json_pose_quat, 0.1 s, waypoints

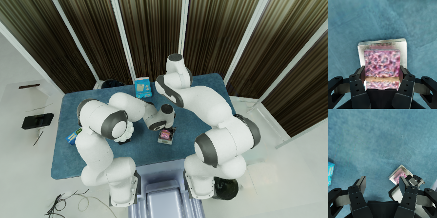R 446 -116 305, 0 0 -100, -90 -44 0, 59. L 302 -57 61, 0 2 -100, -36 -93 -2, 56. Camera -179 -17 1233, 50 -3 -87, -8 -100 -1
{"right": {"position": [0.446, -0.116, 0.305], "rotation": [0.002, -0.848, 0.531, 0.000], "gripper": 0.059}, "left": {"position": [0.302, -0.057, 0.061], "rotation": [0.010, -0.983, 0.184, 0.002], "gripper": 0.056}}

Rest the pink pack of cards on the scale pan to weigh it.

{"right": {"position": [0.445, -0.116, 0.305], "rotation": [0.000, -0.847, 0.531, 0.001]}, "left": {"position": [0.302, -0.057, 0.043], "rotation": [0.002, -0.984, 0.178, 0.004], "gripper": 0.015}}
